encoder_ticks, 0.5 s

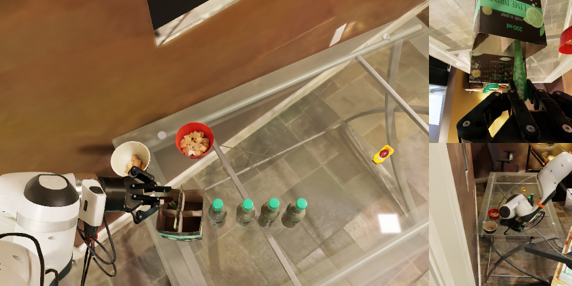R joints 41 14 -18 -128 -57 112 138, 521 21 178, 18 -80 -57, 97 24 -2, 22. Camera 266 -104 958, 45 1 -89, 2 -100 -1
2519,2209,1845,596,1399,3327,3614,22

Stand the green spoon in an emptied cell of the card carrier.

2511,2257,1844,611,1396,3362,3643,0
